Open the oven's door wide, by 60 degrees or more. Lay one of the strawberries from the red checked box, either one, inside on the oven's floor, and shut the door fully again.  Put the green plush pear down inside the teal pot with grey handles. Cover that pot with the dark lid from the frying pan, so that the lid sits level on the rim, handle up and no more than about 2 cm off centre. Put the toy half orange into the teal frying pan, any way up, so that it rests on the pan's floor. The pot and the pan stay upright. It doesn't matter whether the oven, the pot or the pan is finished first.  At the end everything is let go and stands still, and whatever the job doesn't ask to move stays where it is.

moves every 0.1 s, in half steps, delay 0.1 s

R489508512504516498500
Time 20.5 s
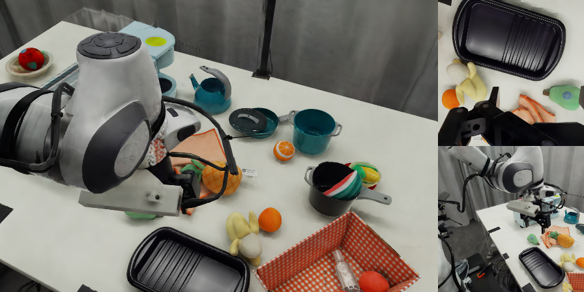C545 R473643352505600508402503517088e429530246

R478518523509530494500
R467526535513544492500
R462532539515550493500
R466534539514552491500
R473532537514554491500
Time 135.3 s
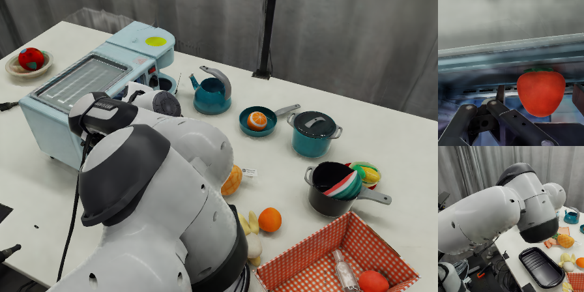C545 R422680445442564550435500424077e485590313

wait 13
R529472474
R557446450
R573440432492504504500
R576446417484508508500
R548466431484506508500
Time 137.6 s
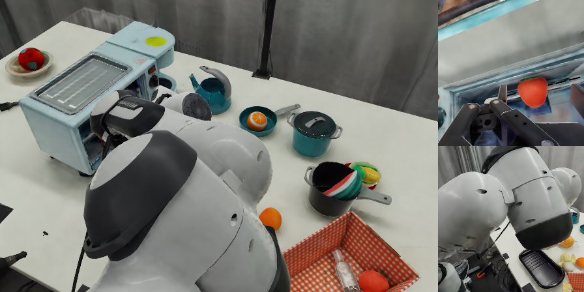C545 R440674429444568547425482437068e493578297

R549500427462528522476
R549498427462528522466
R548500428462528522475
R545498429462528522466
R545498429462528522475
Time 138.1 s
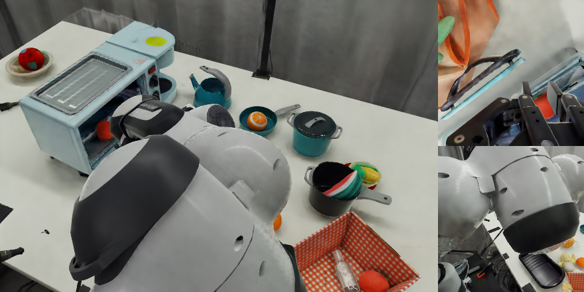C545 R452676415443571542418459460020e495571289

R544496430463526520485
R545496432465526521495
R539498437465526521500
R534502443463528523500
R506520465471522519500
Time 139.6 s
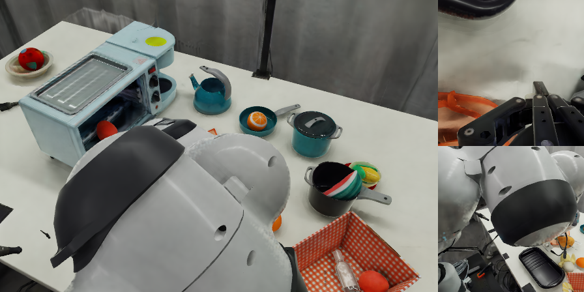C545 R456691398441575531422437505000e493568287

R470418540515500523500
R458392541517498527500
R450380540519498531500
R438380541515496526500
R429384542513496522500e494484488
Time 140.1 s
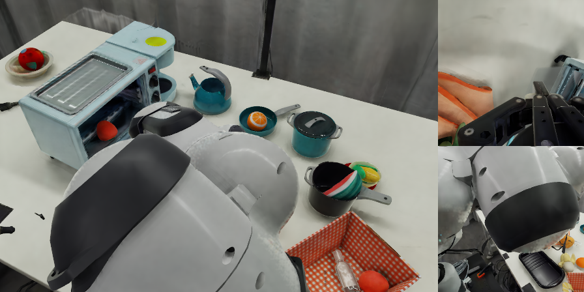C545 R452678403436568535428430503000e494567284

R420396548511496518500
R416404547509496514500
R416418547507496510500
R418430547505496506500
R439448539504498505500
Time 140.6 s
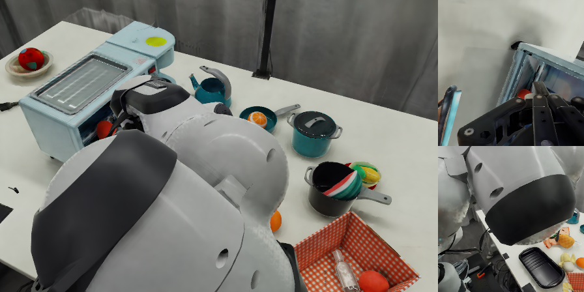C545 R438663409430561537434425498000e492564284

R448456541505500504500
R456462542506500505500
R462464542506502505500
R464466543505502506500
R465466541507502508500
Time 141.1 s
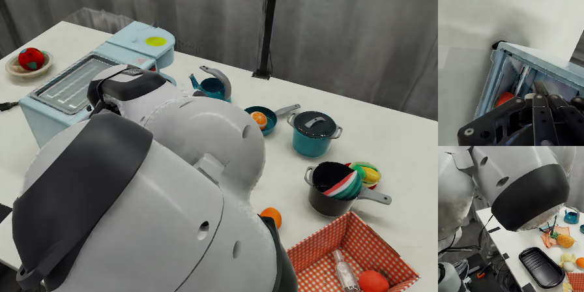C545 R430660412430561537434425498000e489563288

R469466539507500508500
R472468539507500508500
R473470540507500508500
R474472538507502508500
R474474538507502508500
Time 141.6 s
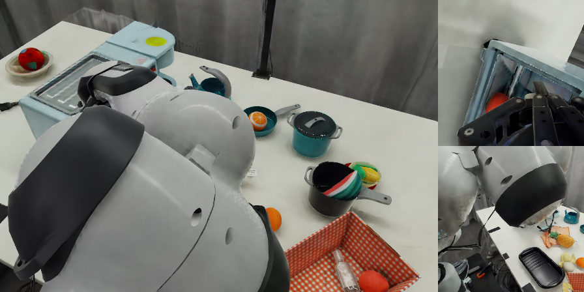C545 R427659414429561537434425498000e488563290

R473474537507502508500
R477474535505502506500
R483474533504500508500
R487476531506500509500
R490476530506500509500
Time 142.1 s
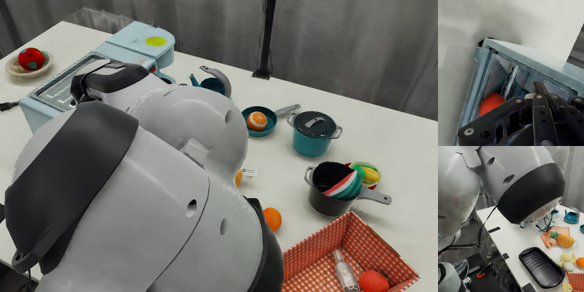C545 R424659416430561537434425498000e487563291

R490478527506500509500
R490478527504500508500
R491480523505500506500
R491486516505498506500
R492492507504498505500
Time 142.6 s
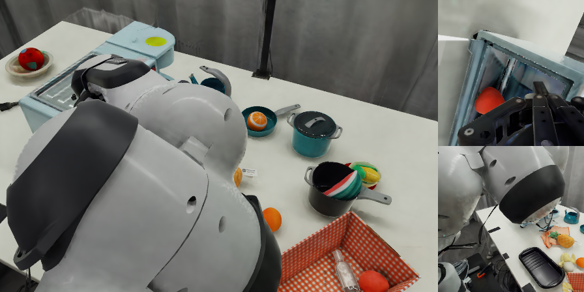C545 R424657419429559539435424498000e487564292

R496496502
hold
hold
R501498496
R501498496
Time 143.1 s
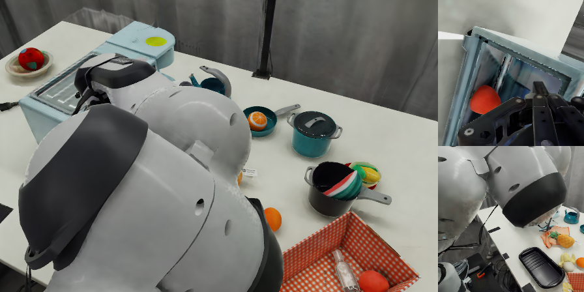C545 R423656420427557539437422496000e488565293

R501498496
R502498494
R504500495
R504500495
R502502494
R499502494
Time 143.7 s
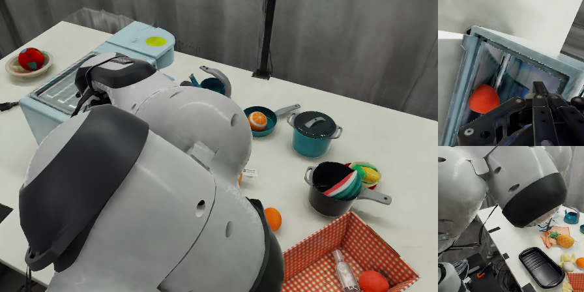C545 R423656420427557539437422496000e488565293

R499502494
R498502496
hold
hold
hold
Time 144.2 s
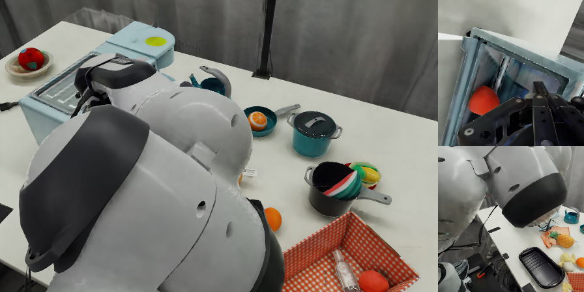C545 R423656419427557539438422496000e488565292

hold
R528506486499500494500
R554512470496500492500
R575518459496500489500
R587528450494500488500
R586538447492498487500
R584544447492498484500
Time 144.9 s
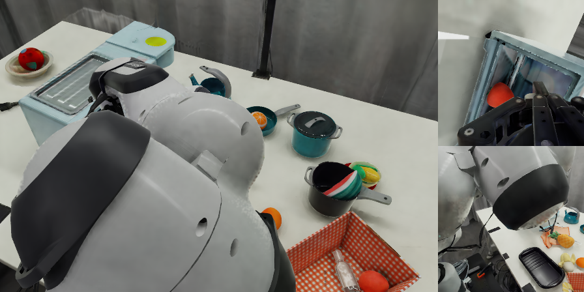C545 R435658413430559539435424499000e489563287

R578552451492496484500
R574556453492496484500
R573558455493496485500
R572558456492496487500
R572558456492496487500
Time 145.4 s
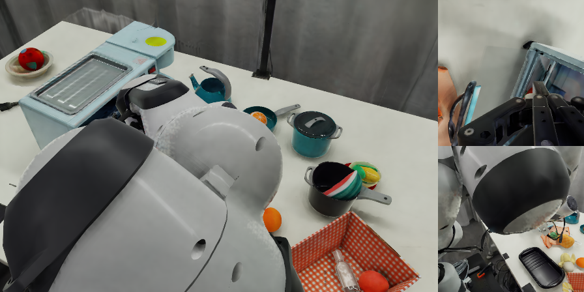C545 R448667406434565537430428501000e490561283

R572558456492496487500
R563568462493496485500
R555578466493496485500
R521580485494496488500
R489578504496496492500
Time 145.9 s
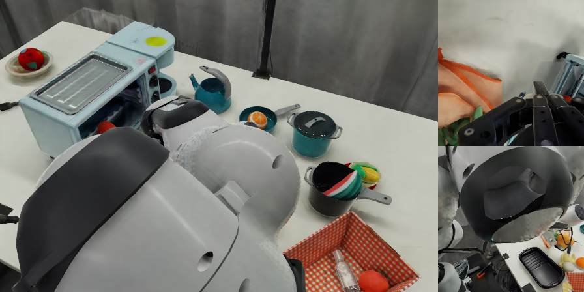C545 R461677398438571535426433504000e492562281

R474560518499496494500
R464554528
R467550531
R473546530
R476542529
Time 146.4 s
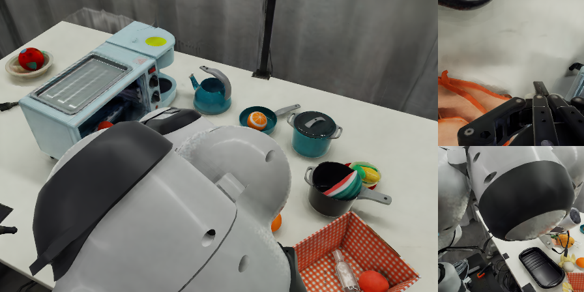C545 R456686399440573533424435504000e492565286

R480538530
R481534529
R488530526
R487528525
R487528525
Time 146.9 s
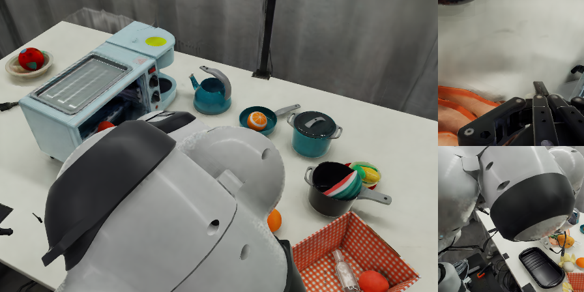C545 R454688400440573533424435504000e492567289

R484530525
R484530525
R488528523
R489524522
R492522521
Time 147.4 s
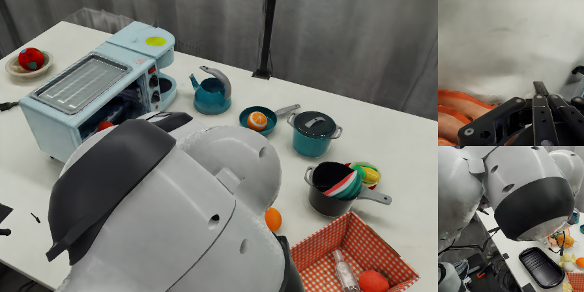C545 R452689401440573533424435504000e492568290

R493522520
R493522520
R493520520
R493518517
R496514512
R498508506
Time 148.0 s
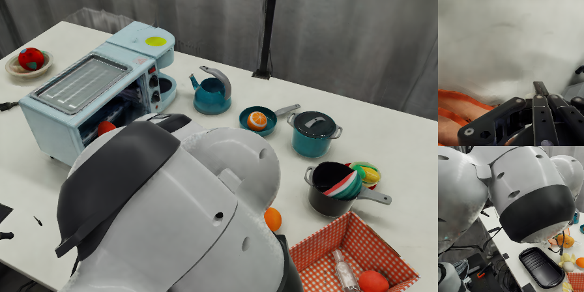C545 R451692404440573533424436503000e492570292

hold
R504498498
R504496495
R504496495
R502496494
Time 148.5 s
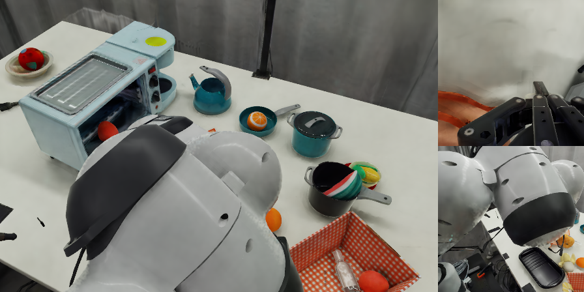C545 R451693405440573533424435504000e493572293

R502496494
R502496494
R502496494
R502496494
R501496496
R499496494
R499498494
R498498493
R496500495
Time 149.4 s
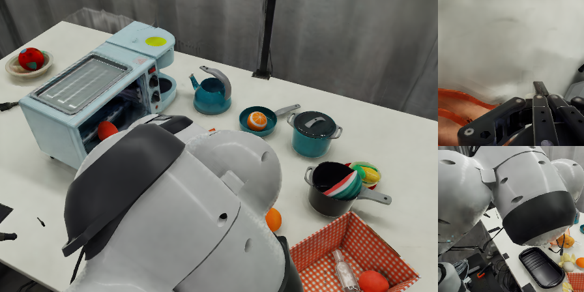C545 R452692404440573533424436504000e493572293

R498500496
R498500499
R497498500
hold
hold
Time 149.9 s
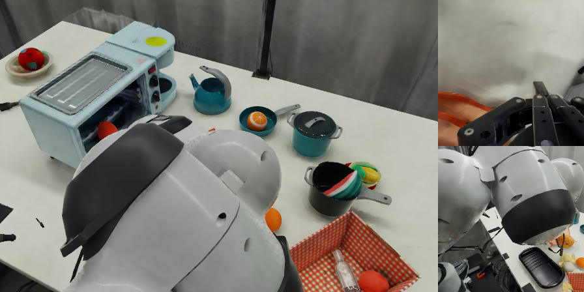C545 R451692404440573533424436504000e493571292

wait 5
R496488502502500504500
R491474506502500507500
R487450508506500512500
R483432510508500516500
R472412514511502523500
R464402518512502524500
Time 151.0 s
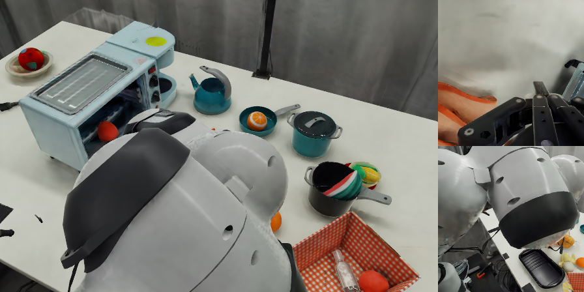C545 R450685405437569535427432502000e494570289

R452402524510500520500
R446406530509500514500
R439418535507500510500
R435426537504500508500
R435440537502502507500
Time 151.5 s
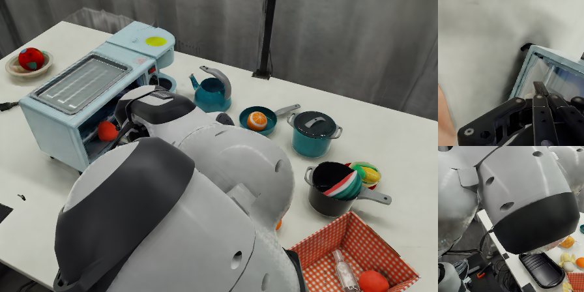C545 R439667410430560538434425497000e494568286

R439454539
R458472534
R464482535
R471486536
R477486538503504502500
